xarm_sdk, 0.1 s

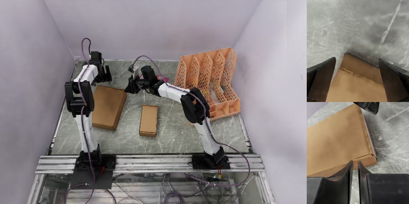R 412 167 110, 24 90 -36, 86 -37 -34, 11. L 498 337 63, 46 14 -88, 29 -96 0, 84. Camera -186 43 943, 52 -4 -85, -1 -100 4
right.set_servo_cartesian([411.7, 167.0, 109.6, -136.7, -60.1, 27.5])
right.set_gripper_position(100)
left.set_servo_cartesian([498.3, 337.3, 62.7, -179.9, -28.4, 16.6])
left.set_gripper_position(783)

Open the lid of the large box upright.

right.set_servo_cartesian([413.8, 161.4, 105.3, -126.2, -48.3, 13.4])
right.set_gripper_position(93)
left.set_servo_cartesian([491.2, 339.8, 56.2, -179.8, -24.8, 18.6])
left.set_gripper_position(778)
